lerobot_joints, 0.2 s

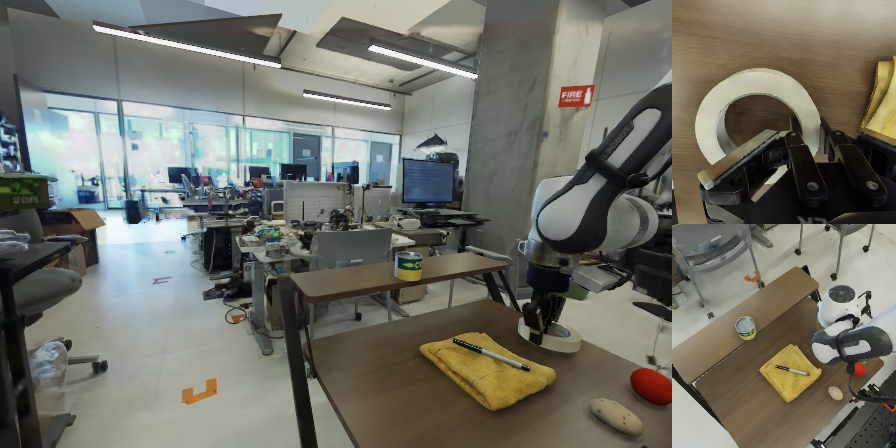R joints -11 45 0 -109 -3 155 -16, 597 -111 37, -1 -1 -100, -15 99 0, 21. Camera 267 526 368, 90 -39 -17, -39 -92 3
{"j1.pos": -11.4, "j2.pos": 45.1, "j3.pos": 0.5, "j4.pos": -109.4, "j5.pos": -3.1, "j6.pos": 154.6, "j7.pos": -16.5, "grip.pos": 23}

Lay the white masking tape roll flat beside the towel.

{"j1.pos": -11.1, "j2.pos": 46.7, "j3.pos": 0.5, "j4.pos": -108.1, "j5.pos": -2.1, "j6.pos": 155.5, "j7.pos": -14.7, "grip.pos": 0}
